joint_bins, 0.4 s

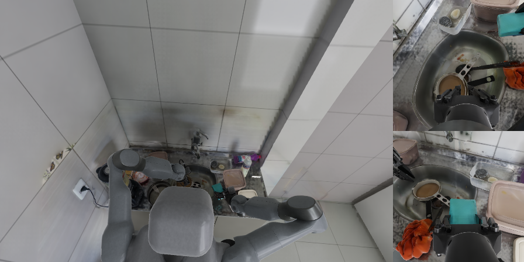R joints 69 30 -144 124 101 4 18, 449 -224 219, 57 30 -76, 46 -89 -1, 61. L joints -52 -77 111 -98 -112 28 -11, 497 1 221, 29 -23 -93, -86 -48 -15, 19. Camera -97 -69 1400, 69 3 -72, 7 -100 3

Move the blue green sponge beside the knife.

116 121 126 134 115 140 144 143 126 131 126 123 126 124 124 81
